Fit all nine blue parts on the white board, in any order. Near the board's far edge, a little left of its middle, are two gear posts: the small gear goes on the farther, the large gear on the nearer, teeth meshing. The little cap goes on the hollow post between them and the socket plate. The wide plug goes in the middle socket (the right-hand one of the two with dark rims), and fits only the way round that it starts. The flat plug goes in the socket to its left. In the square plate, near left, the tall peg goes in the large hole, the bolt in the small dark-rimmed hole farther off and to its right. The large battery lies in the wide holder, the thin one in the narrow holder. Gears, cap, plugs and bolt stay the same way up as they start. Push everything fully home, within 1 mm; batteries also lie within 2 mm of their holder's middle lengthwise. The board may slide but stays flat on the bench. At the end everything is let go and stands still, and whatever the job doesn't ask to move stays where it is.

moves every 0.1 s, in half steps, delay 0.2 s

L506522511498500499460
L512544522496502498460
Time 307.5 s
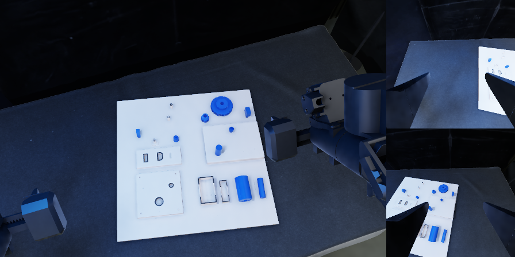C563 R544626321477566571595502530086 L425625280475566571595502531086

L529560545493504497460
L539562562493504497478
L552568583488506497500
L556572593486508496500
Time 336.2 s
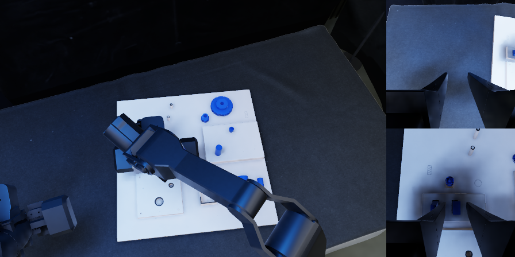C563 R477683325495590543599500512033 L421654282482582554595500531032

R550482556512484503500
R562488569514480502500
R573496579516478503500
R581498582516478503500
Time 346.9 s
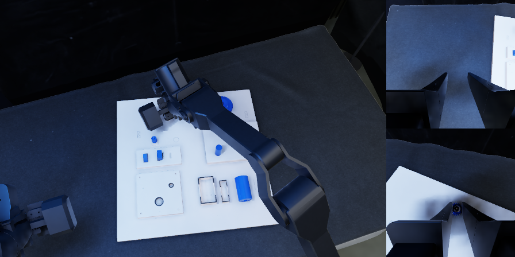C563 R482686361470581551587500550023 L421654282482582554595500531032

R497488503
R497478503
R497474503
R507464503501502503500
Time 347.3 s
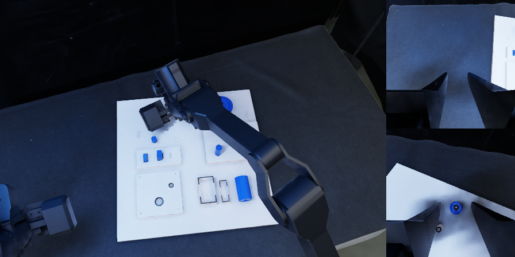C563 R482686361471581551587500550048 L421654282482582554595500531032

R514456502
R544464503498508499500
R569474505494512498500
R595490505493518497500
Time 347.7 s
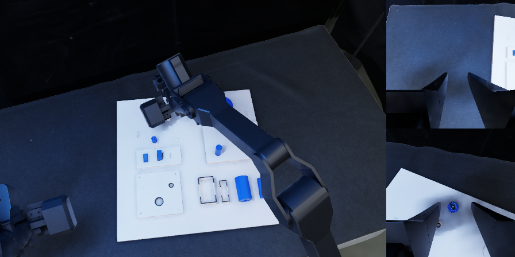C563 R486681361471581551587500549048 L421654282482582554595500531032

R604500507491518496500
R604506507493518497500
R596508508493516497500
R573506507494512498500
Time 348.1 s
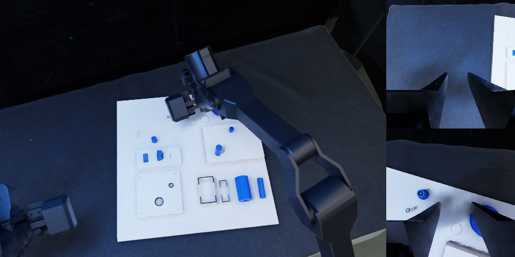C563 R506681362481586548593500537048 L421654282482582554595500531032

R548500505496508498500
R522496500
R507492503
R499492502
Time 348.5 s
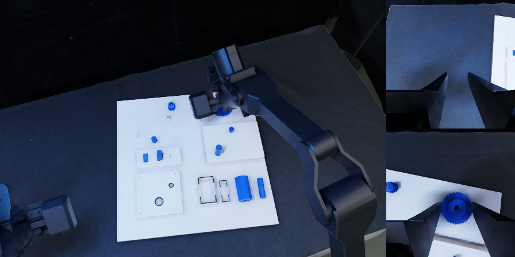C563 R517683362485588546595500531048 L421654282482582554595500531032

R497492503
R497492503
R499492502
R497494501
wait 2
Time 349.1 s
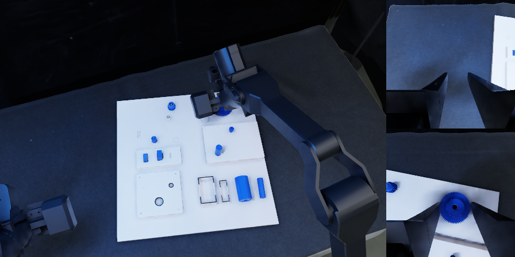C563 R517682363485587546595500531048 L421654282482582554595500531032

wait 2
R500506500
R499510502
R499516502
R500522500
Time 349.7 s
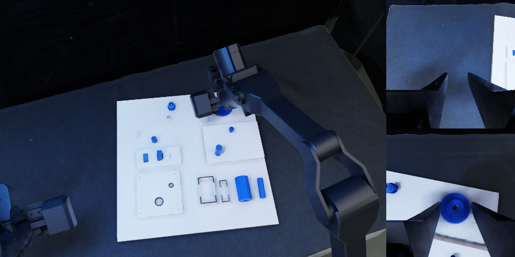C563 R517683363485587547595500531048 L421654282482582554595500531032

R500518500
R502514501
R502506501
R500504500
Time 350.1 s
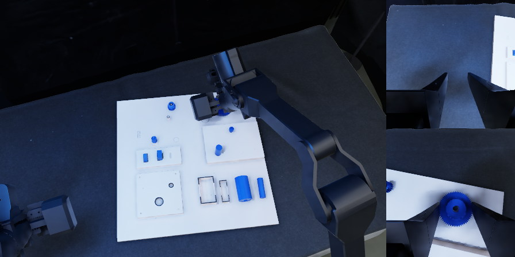C563 R517686363485587547595500531048 L421654282482582554595500531032

R501502498
hold
hold
hold
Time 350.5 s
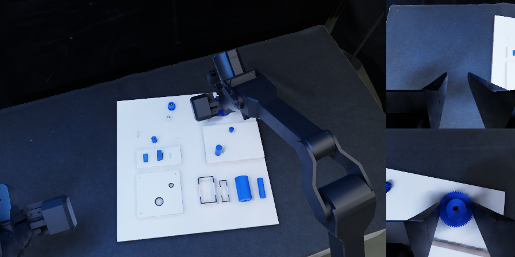C563 R517686363485587546595500531048 L421654282482582554595500531032

hold
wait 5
R499500502502500501473
R499500502502500501473
R500500500500500500487
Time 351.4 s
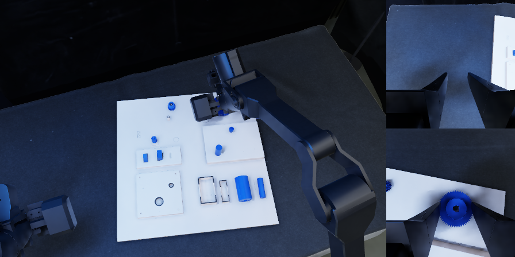C563 R517686363485587547595500531035 L421654282482582554595500531032

R501502498498500499494
R500500500500500500494
R500500500500500500494
R500492500500500500504
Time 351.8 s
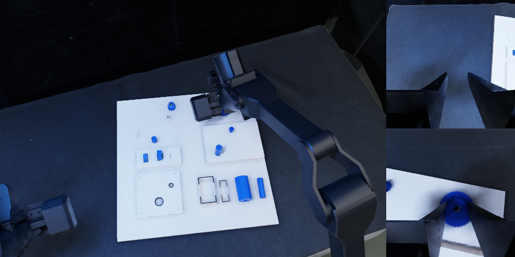C563 R517686363485587547595500531029 L421654282482582554595500531032

R498486499
R479474493500496500500
R462466486500492500500
R434466477500486500500
